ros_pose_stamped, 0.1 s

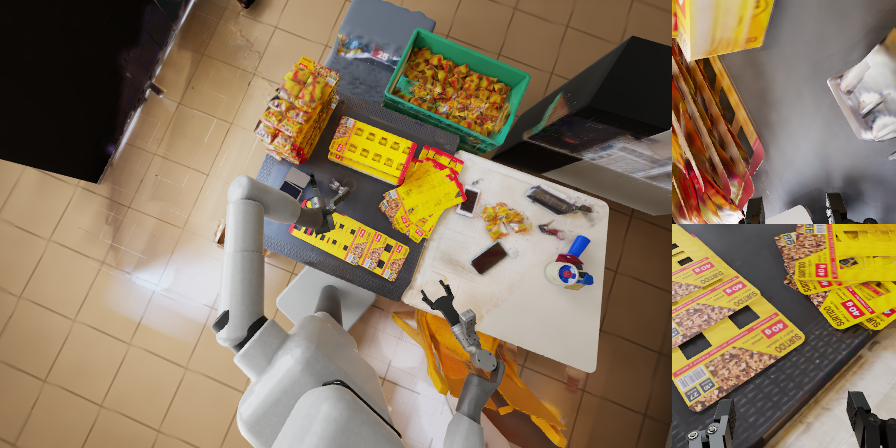R 379 -188 119, 32 86 -41, 94 -35 0, 72. L 397 455 31, 48 71 -52, -29 -44 -85, 40. Camera 252 190 983, 7 6 -100, 68 -74 0
right_pose: {position: {x: 0.3790, y: -0.1877, z: 0.1187}, orientation: {x: -0.688, y: -0.480, z: -0.448, w: 0.310}}
right_gripper: {position: 0.0724}
left_pose: {position: {x: 0.3968, y: 0.4549, z: 0.0314}, orientation: {x: -0.836, y: 0.253, z: -0.144, w: 0.466}}
left_gripper: {position: 0.0405}

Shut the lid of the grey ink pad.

right_pose: {position: {x: 0.3792, y: -0.1877, z: 0.1187}, orientation: {x: -0.688, y: -0.480, z: -0.447, w: 0.310}}
left_pose: {position: {x: 0.3936, y: 0.4631, z: 0.0295}, orientation: {x: -0.839, y: 0.252, z: -0.138, w: 0.462}}
left_gripper: {position: 0.0417}
